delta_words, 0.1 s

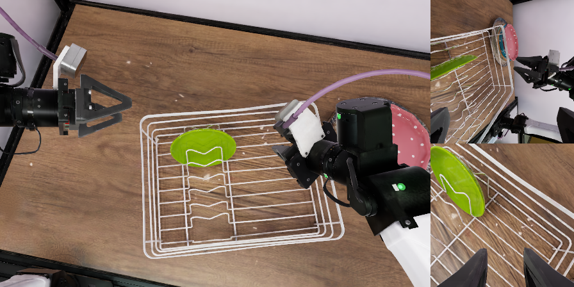R 129 556 182, -45 75 48, 70 -3 71, 29. L -159 468 211, 90 41 15, 43 -89 -13, 87. Camera 758, 0 95 31, 100 0 0

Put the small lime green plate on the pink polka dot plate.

R left 53 down 13 away 20 tipaway 6 ccw 18 tipright 10 open 1 L open 1
